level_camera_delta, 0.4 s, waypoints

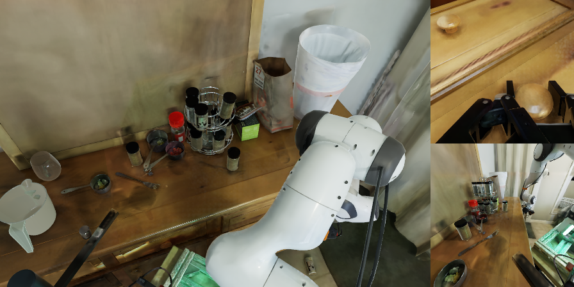R 301 1093 541, -68 67 31, -73 -62 -27, 43. Camera 898, 1 78 63, 100 -2 0

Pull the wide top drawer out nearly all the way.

R520497446500500499475
